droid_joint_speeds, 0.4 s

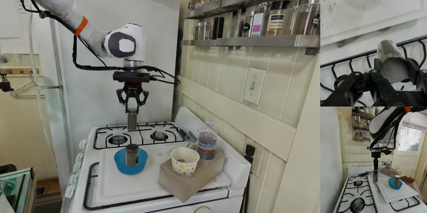R joints 10 2 8 -124 -1 123 -43, 500 164 218, -4 -3 -100, -87 49 2, 44. Camera 254 -556 501, 44 84 -32, 89 -46 5

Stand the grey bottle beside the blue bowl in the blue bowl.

[-0.09, -0.28, -0.28, -0.32, -0.03, 0.02, -0.87, 0.95]
